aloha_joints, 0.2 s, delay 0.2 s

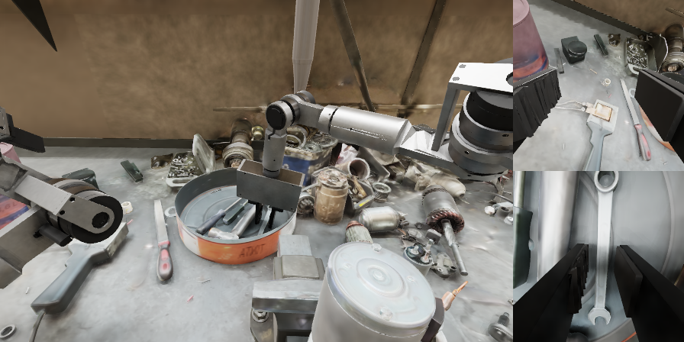R joints 35 93 -25 -20 121 81 64, 696 -28 24, 20 5 -98, -30 -95 -11, 25. L joints -35 94 -106 -111 63 148 24, 596 418 264, 78 1 -62, 20 -95 24, 72. Base. Camera 207 4 441, 87 -2 -49, -2 -100 1
[-0.608, 1.643, -1.843, -1.941, 1.104, 2.588, 0.424, 1.00, 0.617, 1.623, -0.442, -0.346, 2.117, 1.405, 1.115, 0.35, 0.000, 0.000, 0.000]

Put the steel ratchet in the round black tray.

[-0.608, 1.643, -1.843, -1.941, 1.104, 2.588, 0.424, 1.00, 0.713, 1.562, -0.439, -0.437, 2.134, 1.457, 1.142, 0.32, 0.000, 0.000, 0.001]
